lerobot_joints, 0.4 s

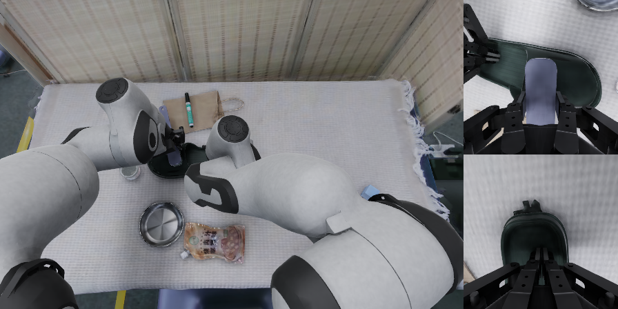R joints 15 34 11 -120 5 163 66, 555 26 33, 11 18 -98, -99 6 -10, 1. L joints -3 22 -4 -121 -14 145 124, 580 150 108, 2 -17 -99, -25 95 -17, 35. Camera 247 -24 910, 36 -1 -93, -2 -100 0
{"right_j1.pos": 14.6, "right_j2.pos": 33.6, "right_j3.pos": 10.8, "right_j4.pos": -119.8, "right_j5.pos": 5.3, "right_j6.pos": 162.8, "right_j7.pos": 66.2, "right_grip.pos": 2, "left_j1.pos": -3.2, "left_j2.pos": 21.9, "left_j3.pos": -4.4, "left_j4.pos": -121.2, "left_j5.pos": -13.7, "left_j6.pos": 144.5, "left_j7.pos": 124.1, "left_grip.pos": 42}

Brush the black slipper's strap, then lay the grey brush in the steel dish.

{"right_j1.pos": 14.3, "right_j2.pos": 35.6, "right_j3.pos": 10.8, "right_j4.pos": -118.5, "right_j5.pos": 5.0, "right_j6.pos": 163.1, "right_j7.pos": 65.3, "right_grip.pos": 0, "left_j1.pos": -3.3, "left_j2.pos": 22.7, "left_j3.pos": -4.4, "left_j4.pos": -120.4, "left_j5.pos": -13.7, "left_j6.pos": 144.5, "left_j7.pos": 124.0, "left_grip.pos": 0}
